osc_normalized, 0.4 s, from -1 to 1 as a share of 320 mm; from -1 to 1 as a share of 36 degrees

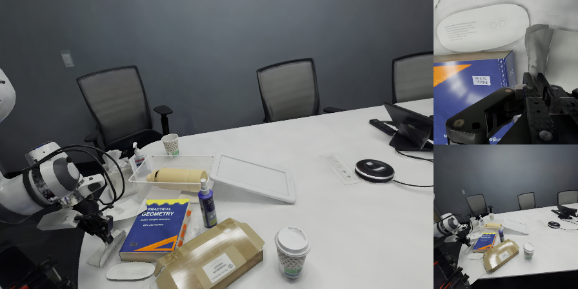R 369 126 73, 7 -24 -97, -28 92 -25, 9. Camera 121 -518 665, 72 51 -47, 53 -84 -12

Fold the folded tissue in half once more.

[-0.001, 0.000, 0.000, 0.000, 0.000, 0.000, 1.00]
